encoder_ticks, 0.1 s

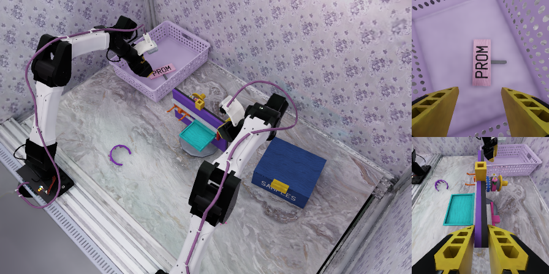R joints 11 129 122 -71 -51 -74, 443 -89 176, -1 78 -62, 100 0 -1, 18. L joints 12 127 101 -37 17 29, 527 384 60, 48 -17 -86, -33 -95 1, 66. Camera -68 -481 1057, 42 38 -82, 67 -74 -1
2172,3512,3441,1239,1472,1209,18,2187,3496,3196,1627,2239,2374,66

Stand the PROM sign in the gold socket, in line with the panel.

2172,3512,3441,1239,1472,1209,18,2183,3511,3204,1637,2234,2370,66
